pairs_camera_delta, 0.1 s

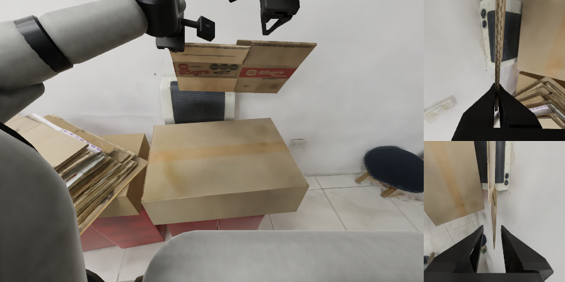R 136 -290 428, -2 17 99, 0 -99 17, 33. L -110 -271 503, -10 6 99, -1 100 -6, 4. Base. Camera 547, 1 -71 -70

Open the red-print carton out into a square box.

R: position x=+2 y=-5 z=+12 rotation rx=-1.1 ry=+0.1 rz=+1.7 grip=+1 | L: position x=+0 y=+0 z=+0 rotation rx=-0.1 ry=+0.0 rz=-0.1 grip=-4 | base forward=+0 left=+0 turn_left=+0.0
